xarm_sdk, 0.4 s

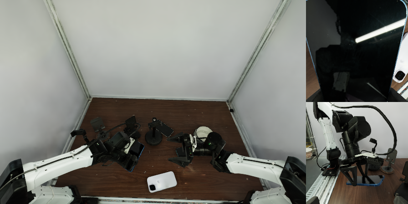R 187 -32 251, -2 100 -1, 100 2 -2, 88. L 190 157 121, 23 -42 -88, -55 -80 24, 71. Camera -124 49 876, 69 0 -72, 3 -100 2
right.set_servo_cartesian([186.9, -32.5, 251.0, -117.6, -88.8, 28.8])
right.set_gripper_position(847)
left.set_servo_cartesian([189.6, 157.0, 120.9, 165.0, -24.5, -28.2])
left.set_gripper_position(679)

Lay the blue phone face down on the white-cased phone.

right.set_servo_cartesian([186.9, -32.5, 251.2, -119.2, -88.9, 30.4])
right.set_gripper_position(850)
left.set_servo_cartesian([195.5, 110.3, 162.3, 155.2, -45.7, -37.1])
left.set_gripper_position(548)
